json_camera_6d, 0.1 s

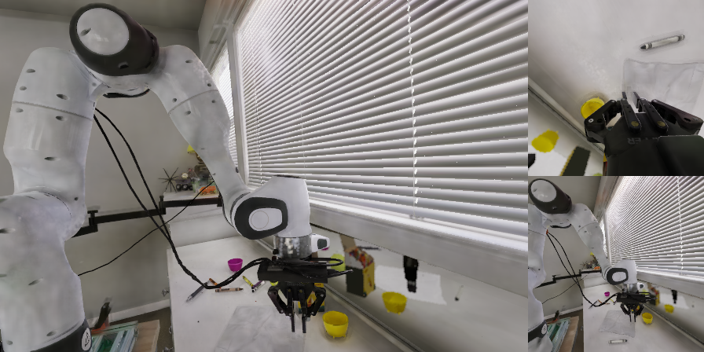R 81 344 597, 8 100 5, -97 7 24, 21. Camera 420, -8 -100 -6
{"arm": {"position": [0.081, 0.344, 0.597], "rotation": [-0.236, 0.069, -0.969, -0.968, 0.070, 0.240], "gripper": 0.021}}

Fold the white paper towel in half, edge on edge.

{"arm": {"position": [0.083, 0.345, 0.598], "rotation": [-0.234, 0.073, -0.969, -0.969, 0.069, 0.239], "gripper": 0.022}}
